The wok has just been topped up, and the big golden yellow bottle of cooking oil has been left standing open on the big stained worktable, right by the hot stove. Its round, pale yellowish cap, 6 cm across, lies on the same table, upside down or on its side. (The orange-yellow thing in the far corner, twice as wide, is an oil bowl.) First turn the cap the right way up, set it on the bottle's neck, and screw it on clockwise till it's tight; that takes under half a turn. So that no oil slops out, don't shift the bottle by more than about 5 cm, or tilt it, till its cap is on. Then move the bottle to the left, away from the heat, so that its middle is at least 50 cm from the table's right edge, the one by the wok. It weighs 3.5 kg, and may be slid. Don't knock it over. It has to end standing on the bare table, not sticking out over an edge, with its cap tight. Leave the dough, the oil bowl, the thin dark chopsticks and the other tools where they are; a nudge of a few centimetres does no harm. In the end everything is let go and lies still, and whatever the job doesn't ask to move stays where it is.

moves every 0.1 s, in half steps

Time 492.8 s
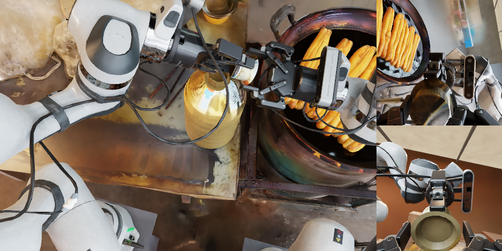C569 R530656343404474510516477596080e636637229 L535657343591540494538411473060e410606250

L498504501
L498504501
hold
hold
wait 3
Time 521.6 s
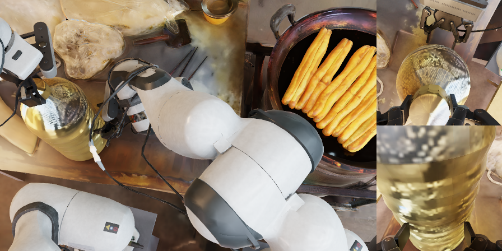C569 R430741344419559500501501600082e528618276 L410689342501600501530501405059e423613222

L497498490
L497498490
L497498490
L497498490
L497498490
L498498492
L503498496500498500530
L505498502500498500530
R528498501 L505476502500498500530
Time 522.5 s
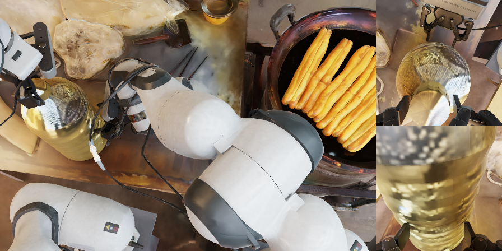C569 R430741344419559500501500600082e528618276 L409689341500600501530501405074e423613222

R555498497 L511454503499498498522
R572498497 L516430505501498497509
R580498488 L520418507
R579498477 L530420509
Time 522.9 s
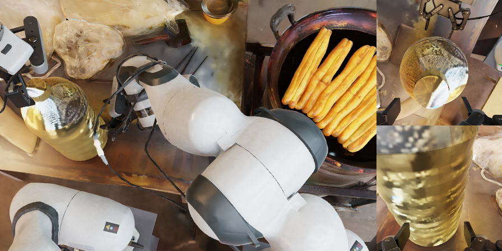C569 R436741348419558502502499600082e529618276 L406682341498600500532501405089e423613222

R573496467 L537428509
R559494463 L542446509501502493500
R547494461 L545454507501502490500
R536496462 L546460509501502490500
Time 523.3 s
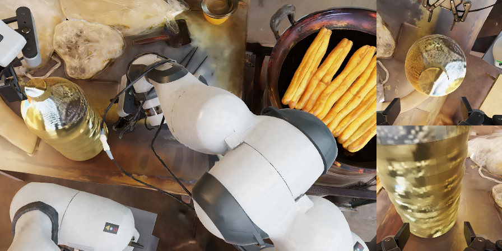C569 R440740348419558503503499600082e531617276 L405676341496600500532501405089e423613222

R533496464 L548462508501502490500
R531498465 L549462510501502490500
R531500465 L550462509500502488500
R530500468 L550464509502502487500
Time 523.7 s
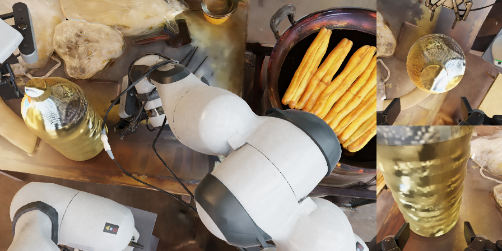C569 R441740347418558502502499600082e532616275 L405673341495600500532502405089e423613223

R525502475 L551466511502502487500
R517504481 L551472511502502487500
R508504489 L553478510500502488500
R501506493 L553482510500502488500
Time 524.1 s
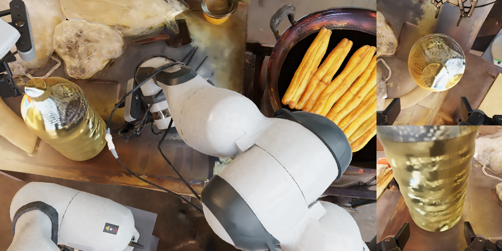C569 R445740344418558501501500600082e534614274 L404671341495600500532502405089e423612223

R497506499 L553482510500502488500
R496504502 L553484510502502487500
R496504505 L553484510501502486500
R497504506 L546486509500502488500
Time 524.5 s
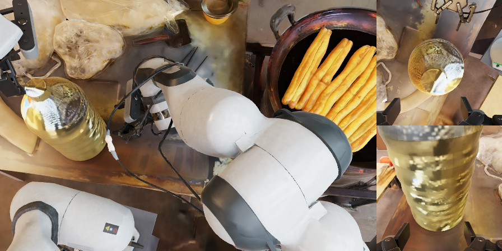C569 R444740343419558500500500600082e534614274 L408669341497600501531502405089e424612223

R497504506 L532490505500502491500
R497504506 L518496504
R497504506 L507500501
R497504506
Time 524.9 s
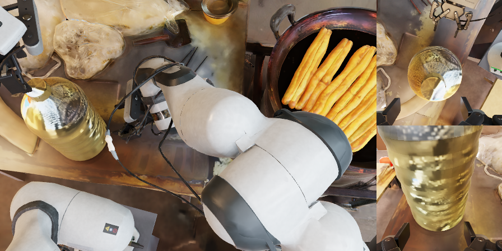C569 R444740343419558500500500600082e534614274 L411668342500600500531500405089e424612224

R497504506
R497504506
R497504506
R497506504
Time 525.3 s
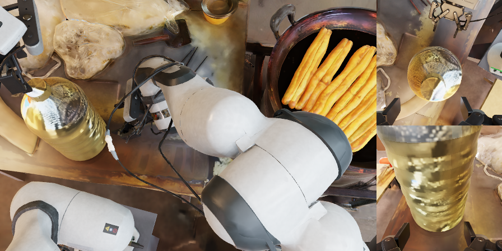C569 R444739344419558500500501600082e534614274 L411669342500600500531500405089e424612224

R499506503
R499506503
R499504503
hold
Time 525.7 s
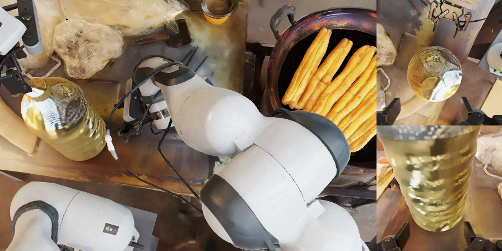C569 R444740344419558500501501600082e534614275 L411669342501600500531500405089e424612224

hold
hold
hold
hold
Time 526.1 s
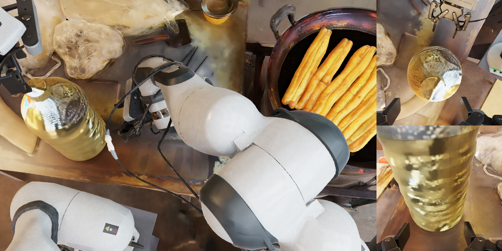C569 R444740344419558500501501600082e534614275 L411669342501600500531500405089e424612224

hold
hold
hold
hold
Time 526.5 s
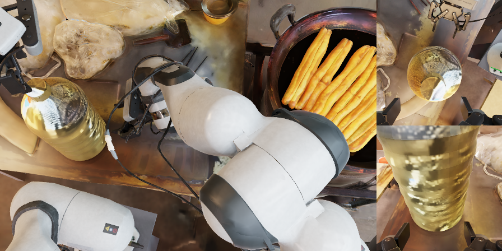C569 R444740344419558500501501600082e534614275 L411669342501600500531500405089e424612224

hold
hold
hold
hold
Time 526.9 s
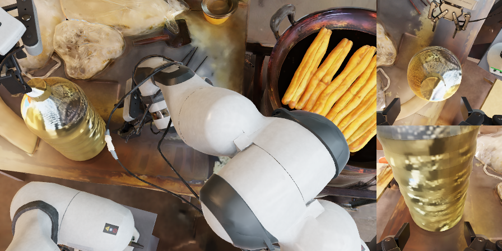C569 R444740344419558500501501600082e534614275 L411669342501600500531500405089e424612224

done
